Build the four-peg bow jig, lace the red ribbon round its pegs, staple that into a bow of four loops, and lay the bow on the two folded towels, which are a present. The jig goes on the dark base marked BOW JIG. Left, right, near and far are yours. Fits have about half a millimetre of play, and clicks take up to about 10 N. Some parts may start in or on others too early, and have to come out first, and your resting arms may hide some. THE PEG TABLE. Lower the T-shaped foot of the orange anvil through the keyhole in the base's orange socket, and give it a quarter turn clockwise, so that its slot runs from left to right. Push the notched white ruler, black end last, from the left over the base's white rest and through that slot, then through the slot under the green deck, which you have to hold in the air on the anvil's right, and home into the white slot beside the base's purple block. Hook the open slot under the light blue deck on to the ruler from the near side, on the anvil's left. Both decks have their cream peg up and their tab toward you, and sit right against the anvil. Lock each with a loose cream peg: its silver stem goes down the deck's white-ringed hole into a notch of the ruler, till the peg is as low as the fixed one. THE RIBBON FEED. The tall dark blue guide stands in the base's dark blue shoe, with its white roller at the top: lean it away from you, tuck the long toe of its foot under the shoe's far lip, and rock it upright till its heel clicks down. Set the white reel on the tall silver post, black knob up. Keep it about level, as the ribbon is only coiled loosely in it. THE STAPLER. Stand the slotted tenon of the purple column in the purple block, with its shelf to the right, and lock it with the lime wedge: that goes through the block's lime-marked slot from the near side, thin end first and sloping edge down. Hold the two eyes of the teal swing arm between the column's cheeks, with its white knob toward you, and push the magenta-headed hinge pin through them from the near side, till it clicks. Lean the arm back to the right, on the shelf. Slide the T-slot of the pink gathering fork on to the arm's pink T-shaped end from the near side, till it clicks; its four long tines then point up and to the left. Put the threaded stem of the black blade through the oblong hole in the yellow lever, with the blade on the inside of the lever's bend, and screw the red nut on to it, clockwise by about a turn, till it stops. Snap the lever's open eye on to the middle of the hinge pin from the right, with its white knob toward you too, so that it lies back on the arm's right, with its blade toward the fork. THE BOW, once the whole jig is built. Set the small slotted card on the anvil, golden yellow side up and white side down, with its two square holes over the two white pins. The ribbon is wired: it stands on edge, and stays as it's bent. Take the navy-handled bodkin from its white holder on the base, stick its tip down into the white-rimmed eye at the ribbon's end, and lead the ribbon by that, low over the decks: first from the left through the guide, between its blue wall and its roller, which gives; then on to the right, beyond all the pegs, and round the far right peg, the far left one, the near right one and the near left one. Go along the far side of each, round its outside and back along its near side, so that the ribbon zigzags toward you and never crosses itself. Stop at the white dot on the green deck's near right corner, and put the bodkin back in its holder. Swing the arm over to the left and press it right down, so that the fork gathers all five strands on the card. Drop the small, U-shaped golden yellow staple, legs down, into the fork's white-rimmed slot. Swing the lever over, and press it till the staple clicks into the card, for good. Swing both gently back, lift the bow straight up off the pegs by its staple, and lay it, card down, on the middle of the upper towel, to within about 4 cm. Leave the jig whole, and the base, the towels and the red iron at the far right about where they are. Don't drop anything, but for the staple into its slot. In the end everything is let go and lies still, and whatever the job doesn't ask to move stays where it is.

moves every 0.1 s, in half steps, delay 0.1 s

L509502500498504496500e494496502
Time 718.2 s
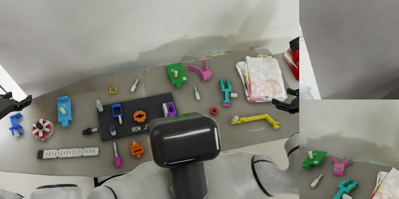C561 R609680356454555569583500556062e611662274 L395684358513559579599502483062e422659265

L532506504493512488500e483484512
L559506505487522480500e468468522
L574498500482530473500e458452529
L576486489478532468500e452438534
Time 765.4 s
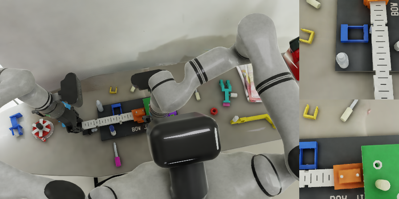C561 R507703341495598517597501523020e557603346 L443705340526597506522500402028e406606288

L503500503
hold
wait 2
L513498505
L527496506499500503490
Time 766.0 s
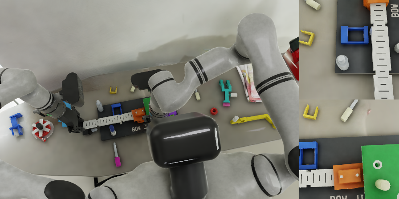C561 R507703341495598517597501523020e557603346 L444705340525597506522500402028e407606288

L536496508
L534498509
L532500508
L527500506
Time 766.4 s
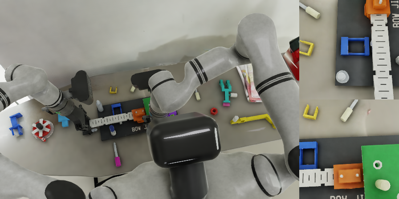C561 R507703341495598517597501523020e557603346 L450705341524597505522500402028e409606292

L522500506
L512500503
L512500503
L512500503
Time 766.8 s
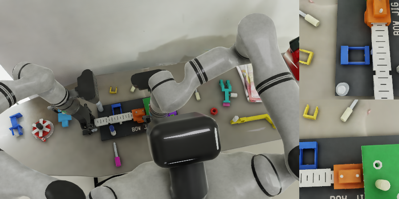C561 R507703341495598517597501523020e557603346 L454705342524597505522500402028e410606294

L517500504
L516500502
L514500503
L512500502
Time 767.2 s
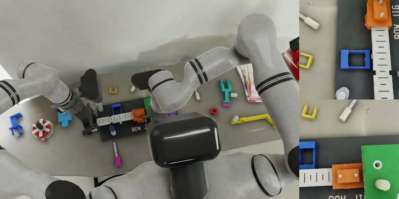C561 R507703341496598517597500522020e557603346 L455705343524597505522500402028e410606295

L507500501
L504500500
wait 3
L517500504
L531500506
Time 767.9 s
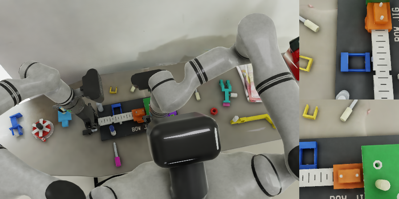C561 R507703341495598517597501523020e557603346 L457705343524597505522500402027e411607296

L536498508
L529498507
L524500505
L514500503
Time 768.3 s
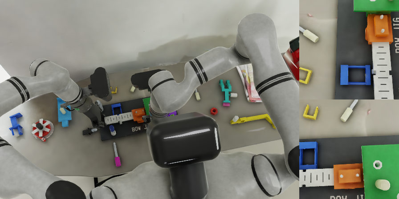C561 R507703341495598517597501523020e557603346 L462705344524597505522500402027e413607299

L512500502
L512500503
L515500504
L514500503
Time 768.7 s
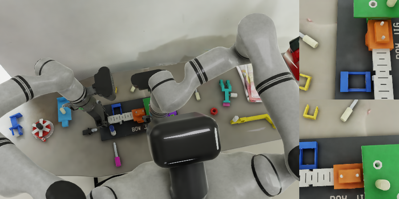C561 R507703341495598517597501523020e557603346 L465705345524597505522500402027e414607301

L514500503
L510500502
L504500500
hold
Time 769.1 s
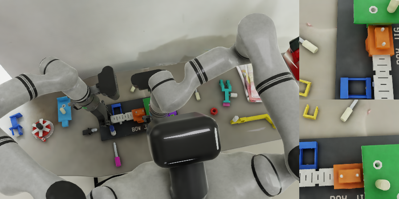C561 R507703341495598517597501523020e557603346 L468705345524597505522500402027e415608302

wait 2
L506500499
L512500502
L512500503
L512502503501500497490
